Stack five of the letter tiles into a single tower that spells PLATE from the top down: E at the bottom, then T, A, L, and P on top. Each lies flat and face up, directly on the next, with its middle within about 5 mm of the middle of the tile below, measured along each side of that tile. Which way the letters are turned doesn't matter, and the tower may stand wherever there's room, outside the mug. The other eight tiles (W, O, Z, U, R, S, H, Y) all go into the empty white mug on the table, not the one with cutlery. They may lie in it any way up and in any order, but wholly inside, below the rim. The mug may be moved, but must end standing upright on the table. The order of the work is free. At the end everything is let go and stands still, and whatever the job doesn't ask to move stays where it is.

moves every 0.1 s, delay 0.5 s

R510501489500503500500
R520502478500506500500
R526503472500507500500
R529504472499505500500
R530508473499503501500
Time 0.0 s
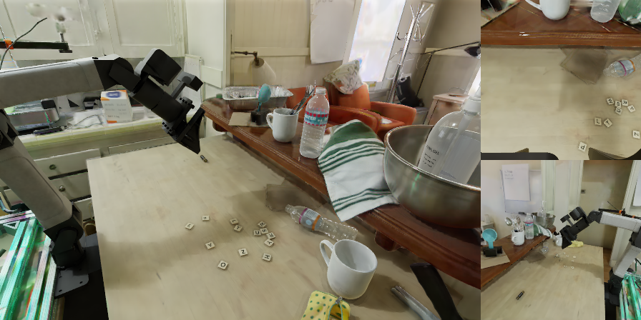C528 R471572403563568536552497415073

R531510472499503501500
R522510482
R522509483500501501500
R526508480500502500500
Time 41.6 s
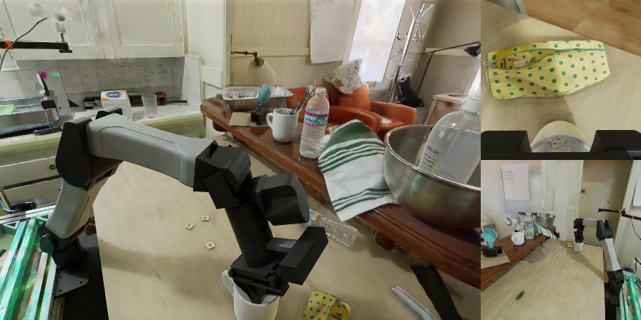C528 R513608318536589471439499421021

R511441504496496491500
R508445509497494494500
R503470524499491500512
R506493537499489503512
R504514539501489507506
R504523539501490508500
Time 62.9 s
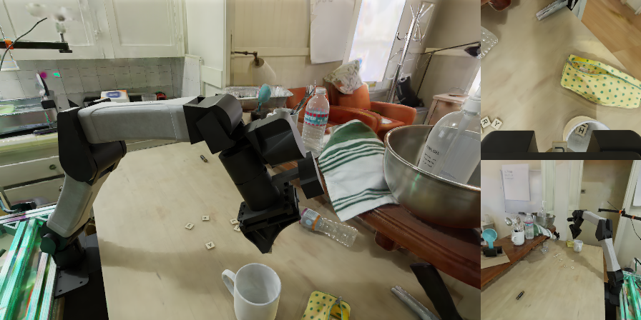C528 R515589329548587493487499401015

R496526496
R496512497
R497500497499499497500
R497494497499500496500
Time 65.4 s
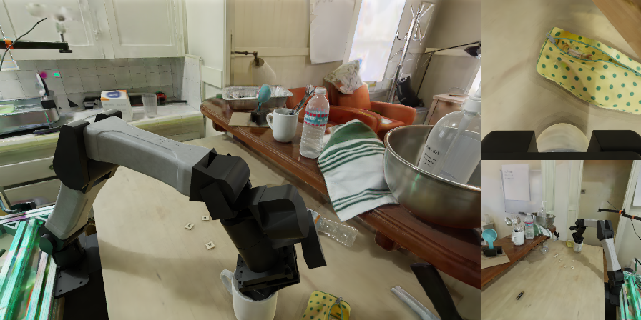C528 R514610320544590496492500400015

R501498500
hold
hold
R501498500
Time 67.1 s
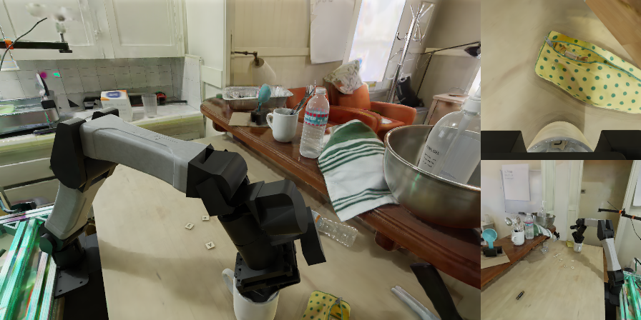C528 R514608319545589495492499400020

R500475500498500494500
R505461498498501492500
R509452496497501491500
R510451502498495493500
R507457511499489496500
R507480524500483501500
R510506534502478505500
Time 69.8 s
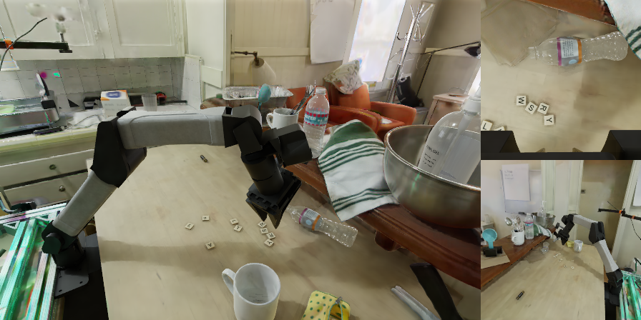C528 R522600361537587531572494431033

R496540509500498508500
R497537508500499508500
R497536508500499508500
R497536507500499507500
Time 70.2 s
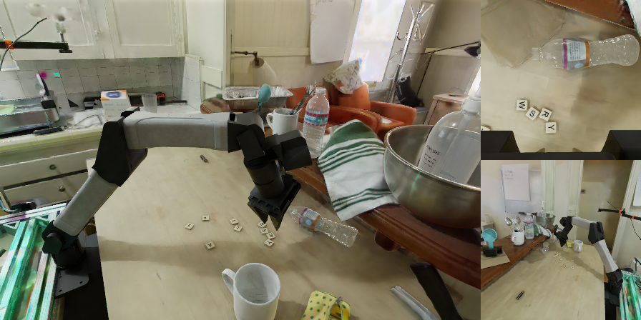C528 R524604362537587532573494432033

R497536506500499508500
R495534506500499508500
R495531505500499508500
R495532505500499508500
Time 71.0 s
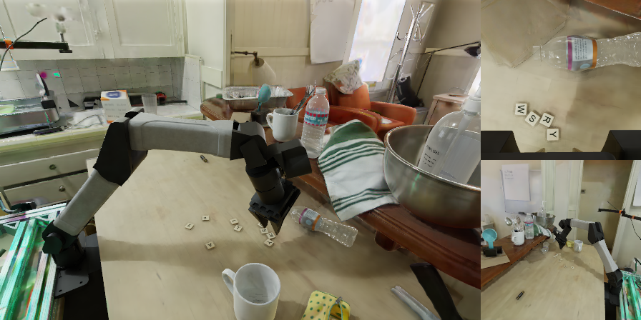C528 R524608364536588532574494433033

hold
R502496499
R502496499
R502496499
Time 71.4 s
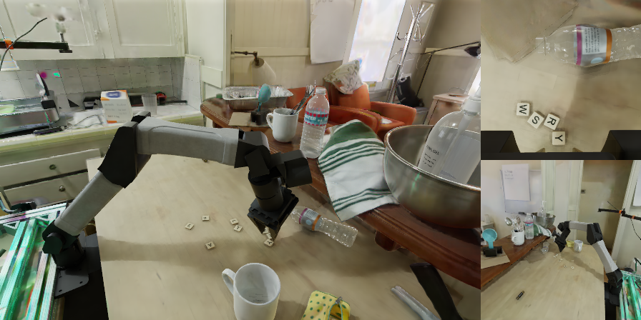C528 R522616365529590533575500434033

R502496500
R502496500
R502496500
R502496500
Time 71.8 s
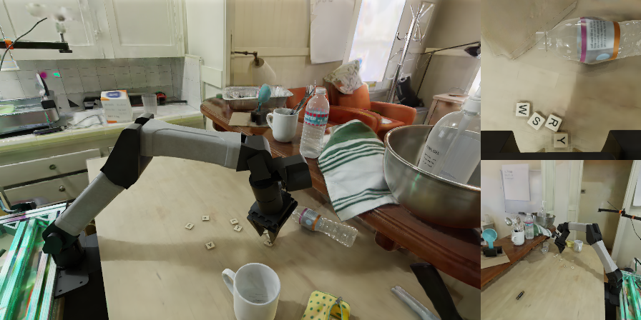C528 R522617365529590532575500434033

R501497500
R501497500
R501498500
R501498500
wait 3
R501504501
R502507501
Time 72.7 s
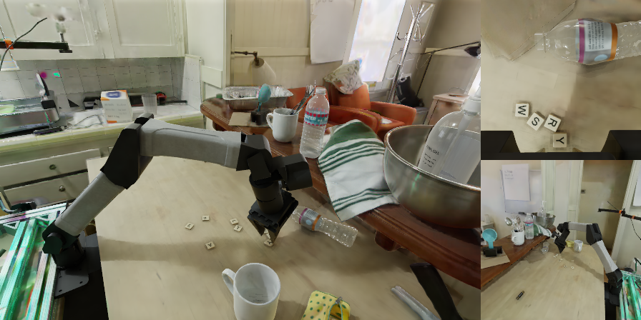C528 R523616365529590532575499434033

R502511501
R498514502
R496515502
R494518502501500504500
R493522502501500505500
R492523502501500505500
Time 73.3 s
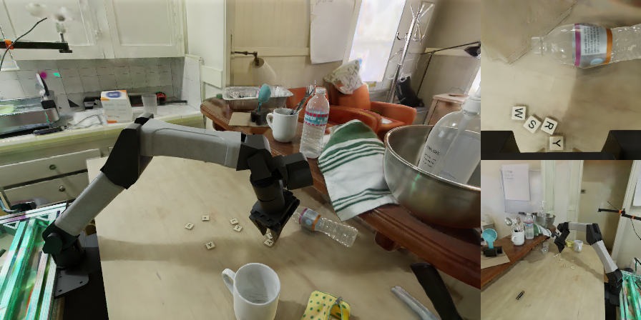C528 R525616365532589532575497434033

R492520502500500505500
R491518502500500505500
R492515502500500504500
R492515502500500505500
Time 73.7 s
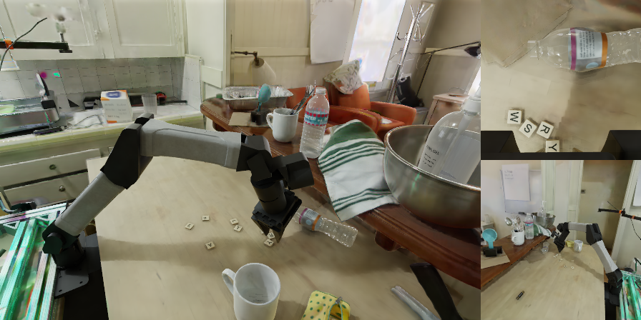C528 R526617365534589532575496433033

R492513502500500505500
R492512502500500504500
R493511502500500504500
R494509501500500503500
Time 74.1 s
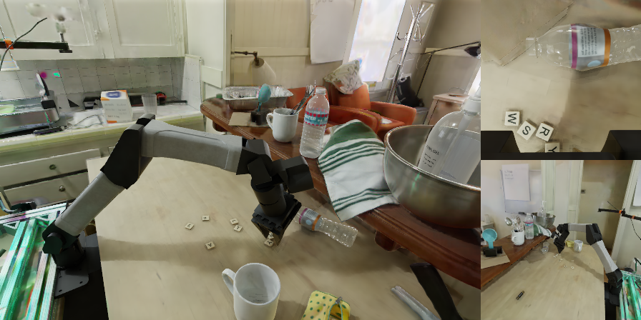C528 R526619365534589532574496433033

R498503500
R499503500
R500501500
hold
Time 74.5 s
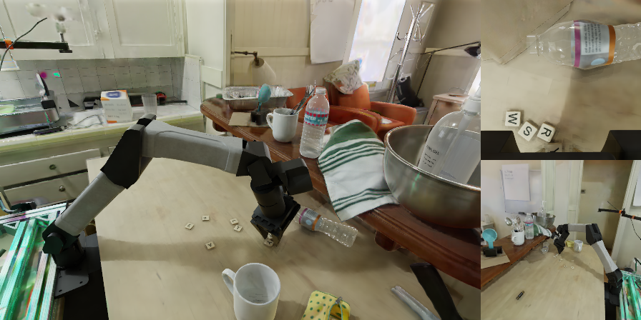C528 R524621366531590532574498433033

hold
R500501500500500500476
R500500500500500500476
R501501499500500500489
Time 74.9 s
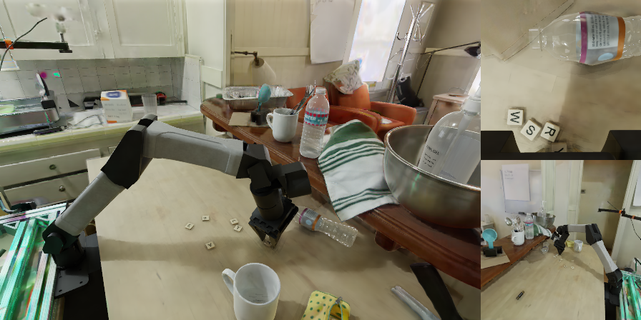C528 R524622366530590532574498433033

R500501498
hold
hold
R505485499500500496505
R509470499500500491500
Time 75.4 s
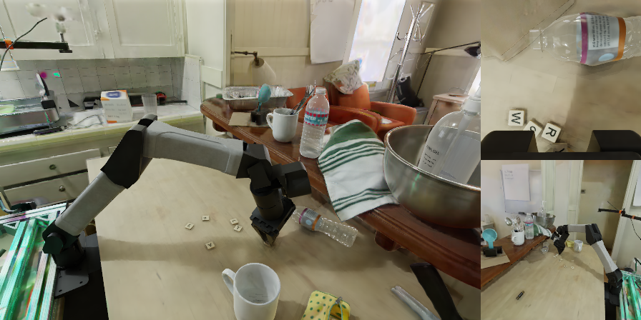C528 R524621366530590532574499433015

R508455491501502489500
R506440484502505488500
R498434477503511489500
R494430471505517489500
R492434469505522490500
R488446471506524493500
R488459474505525496500
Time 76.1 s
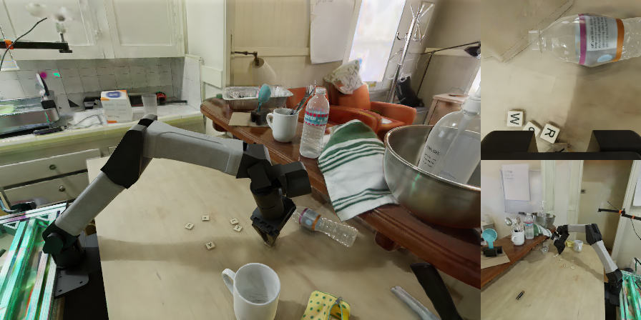C528 R524621366530590532574499433015

R490465474505526497500
R493459471503526494500
R494450469502527492500
R494445465501527491500
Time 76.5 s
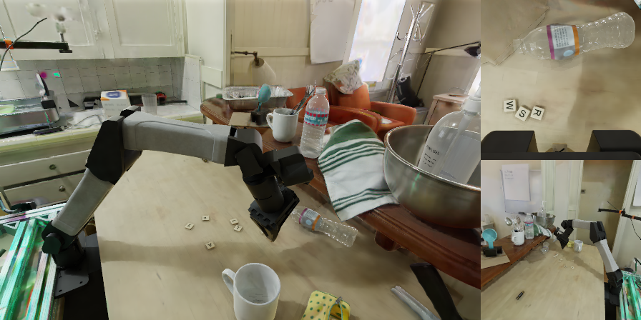C528 R523607357542586528561496421015

R494445463501528490500
R493447458501527491500
R492449455500526493500
R494453462500521493500
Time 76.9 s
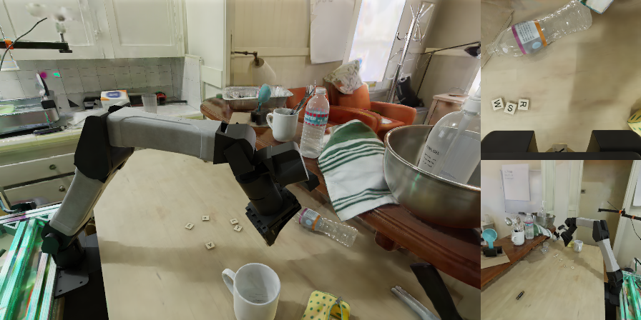C528 R521603349546587519540499408015

R493465462499514494500
R487482462500509499500
R487489468501505501500
R492500472500502500500
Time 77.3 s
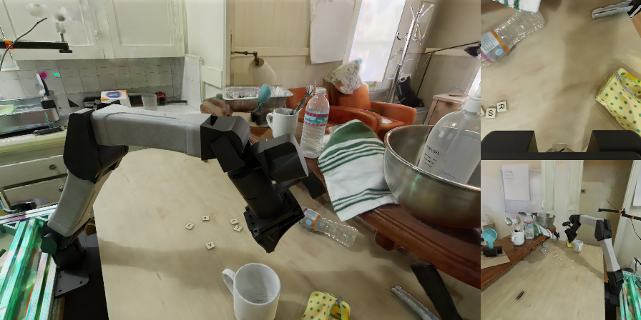C528 R518596337550586507515500401015

R494512479500498501500
R496523489500497502500
R498526496501497502500
R499522499501498501500
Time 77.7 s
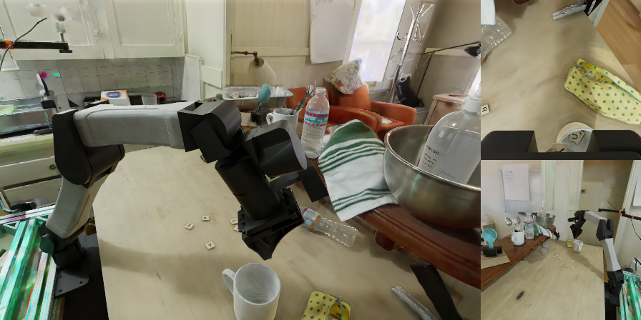C528 R515590325551586500501499400015

R500513500
R500508500500499499500
R499504500500499499500
R499500499
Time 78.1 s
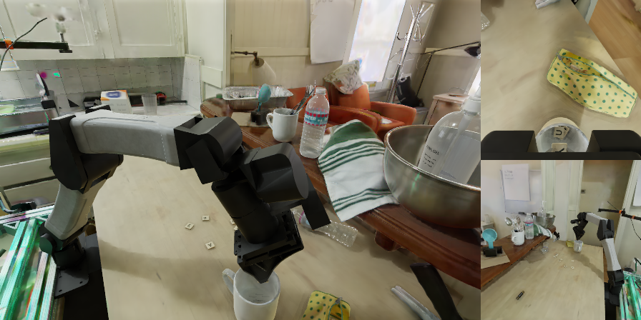C528 R514598320548588500502499400015

R499499498500499499500
R499499498
R500499497
R500502498500499499500
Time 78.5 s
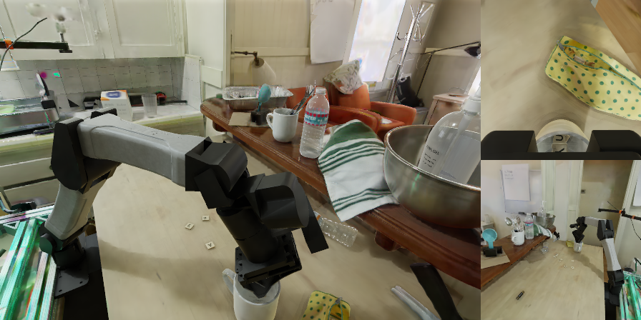C528 R514605320546589500502499400015

R500500498
R500498498
R500497497
R499497498
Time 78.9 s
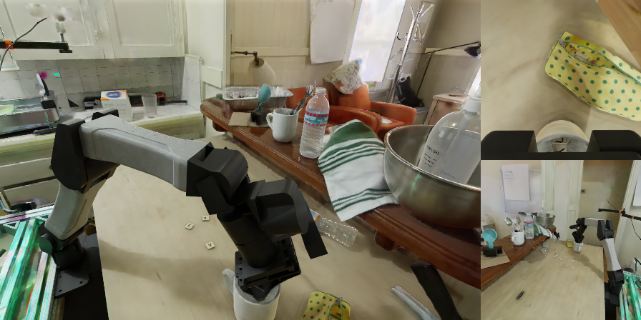C528 R514608320545589500502499400015

R500496498
R500496498
R500495499
R500495499
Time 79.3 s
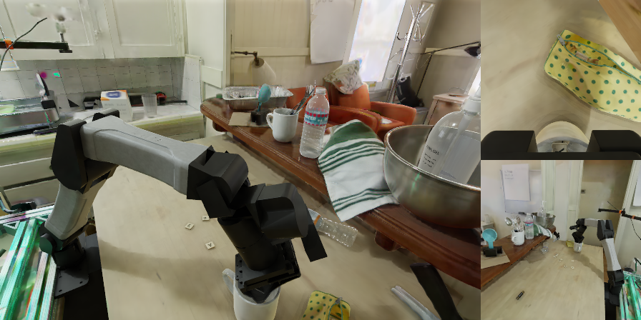C528 R514609320545589500503499400015

R501496500
R501496501
R501496500
R501496500
R501496500
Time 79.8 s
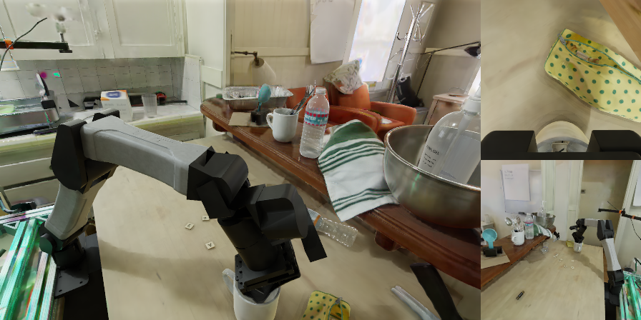C528 R514609320545589501503499400015

R501496500
R500496500500501499514
R500496500500501500508
R500496500
R501497500
R501497500
R500498500
hold
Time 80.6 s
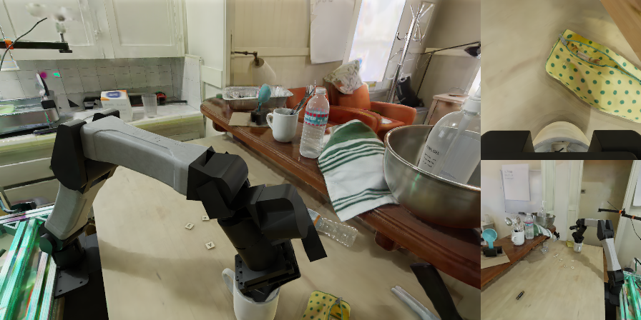C528 R514609320545589501504499400025

R500487500498500497500
R500474500497500494500
R505460499497500492500
R509446498496500490500
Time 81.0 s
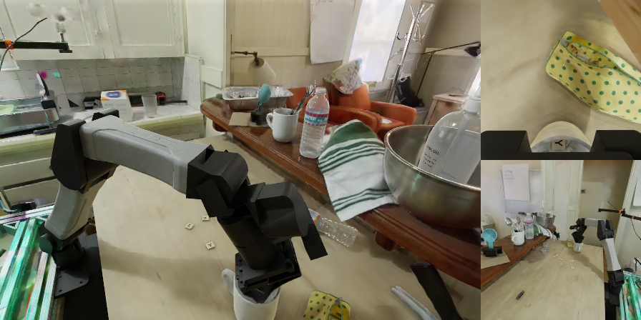C528 R514608320545589501504499400021

R508436505497501490500
R502438512498502492500
R497464525501506498500
R498488537502508502500
R496504539503508505500
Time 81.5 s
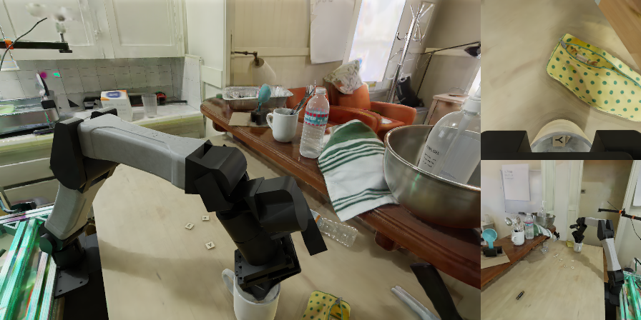C528 R515601320548588500504498400021

R496510540502512504512
R495513537501516503512
R497510535500518501506
R499510536499521500500
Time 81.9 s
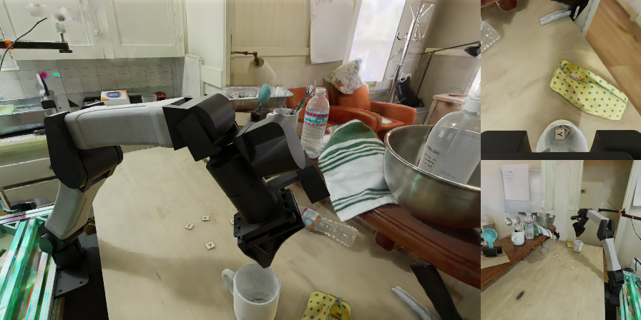C528 R515586325553585499500498400021

R501510536499523499500
R499508527499520499500
R502507527499521499500
R505506528499523498500
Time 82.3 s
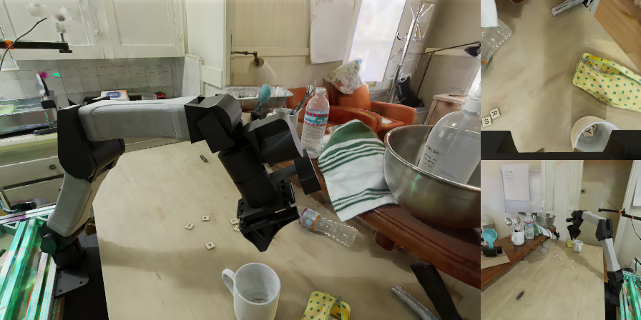C528 R515591339548587496490501400034

R506506524498520497500
R506511529499522498500
R506517531499525499500
R506518522499520500500
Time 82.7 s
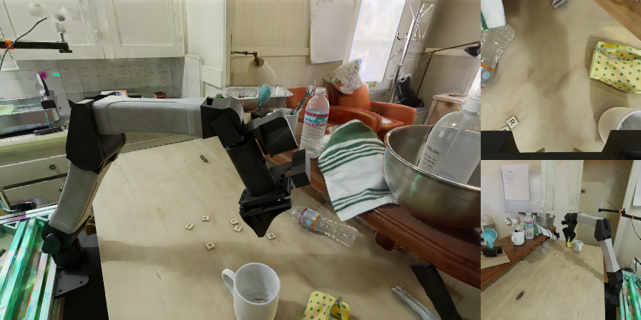C528 R516595350546588487473500404034

R506524525500520501500
R505526527500521502500
R505524526500520501500
R506527531500516500500
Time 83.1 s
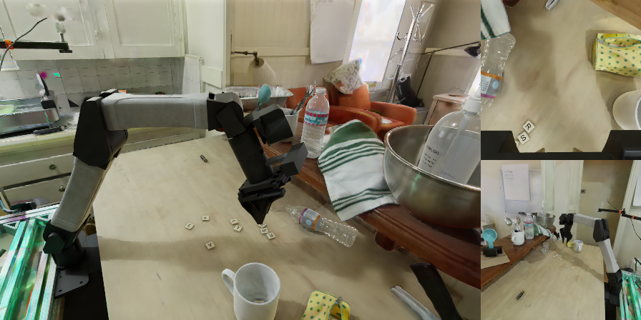C528 R516595360545586478455501411034

R506528528500512500500
R505527525500510501500
R504524519499508501500
R503524514499506501500
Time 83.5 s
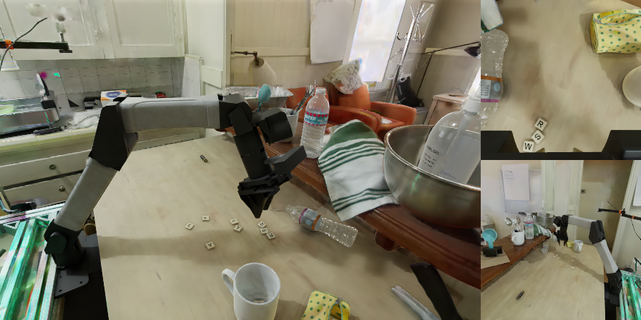C528 R517600369539587470439500420034

R503523510499504501500
R502523508
R501525507498501503500
R498528507498500505500
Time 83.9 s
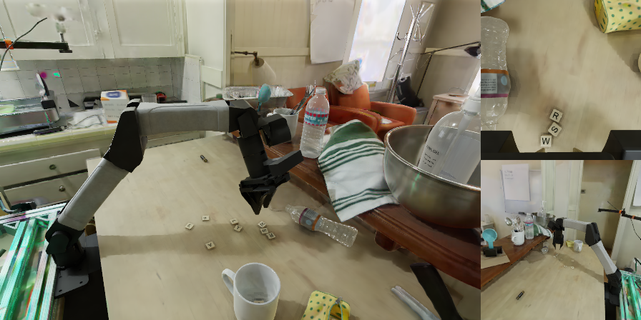C528 R517606378536588468431501427034

R497530507498500505500
R498530507498500505500
R497529507498499505500
R497527506498499505500
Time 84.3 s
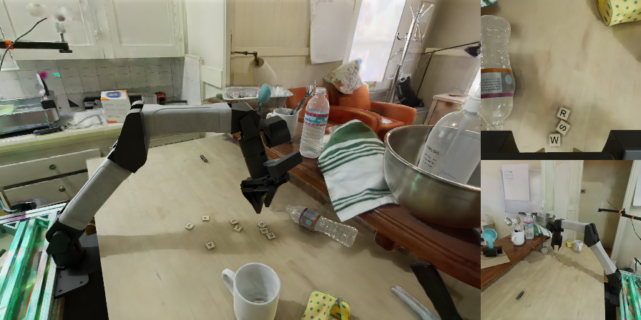C528 R519606379537587468430504429034

R496524505498499505500
R495523504498500505500
R495522504498500505500
R495522504498499505500
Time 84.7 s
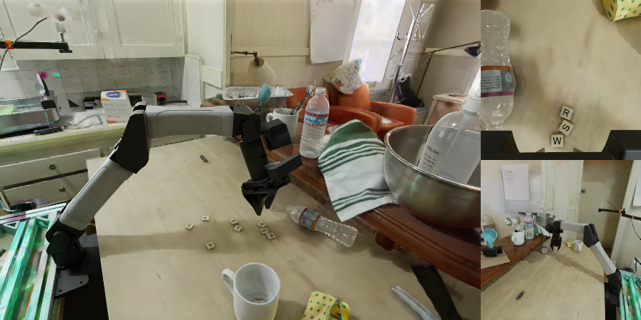C528 R519609381537587468429504429034

R495522504498499505500
R496519503498499504500
R498511501
R500503499
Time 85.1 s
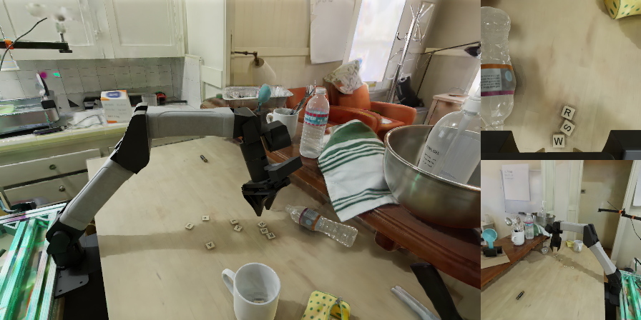C528 R519610381537587468429504429034

R501498498
R501498499
R500497499
R500497499
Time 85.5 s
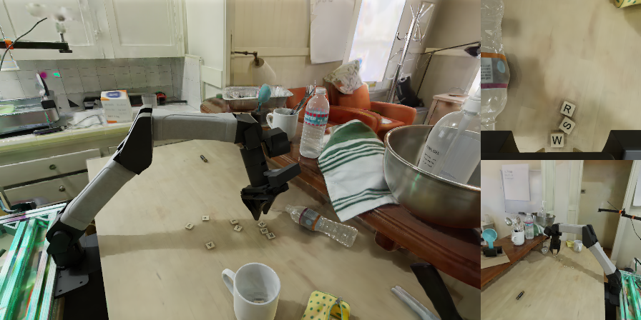C528 R518616382533589467430499429034

R500497500
R500497500
R500497500
R500497500
